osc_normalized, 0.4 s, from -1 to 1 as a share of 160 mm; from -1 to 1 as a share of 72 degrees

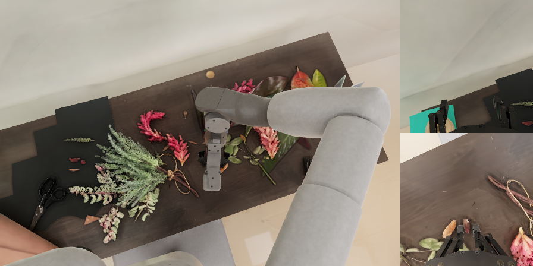R 266 -224 35, -33 11 -94, 32 95 0, 16. L 475 338 249, 81 -19 -56, -25 -97 -3, 72. Camera 115 -140 1018, 26 -8 -96, -28 -96 0

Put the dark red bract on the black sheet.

[-0.015, -0.009, -0.094, -0.002, -0.002, 0.030, 0.59, 0.000, 0.000, 0.000, 0.000, 0.000, 0.000, -1.00]
